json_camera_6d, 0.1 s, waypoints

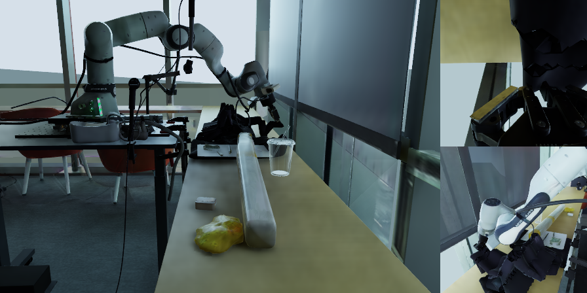R 302 -117 1850, 44 87 21, -2 -22 97, 19. Camera 365, 0 -98 -22
{"arm": {"position": [0.302, -0.117, 1.850], "rotation": [-0.897, 0.434, 0.082, -0.018, -0.222, 0.975], "gripper": 0.019}}

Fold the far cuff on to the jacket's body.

{"arm": {"position": [0.292, -0.186, 1.834], "rotation": [-0.880, 0.466, 0.095, -0.011, -0.219, 0.976], "gripper": 0.000}}
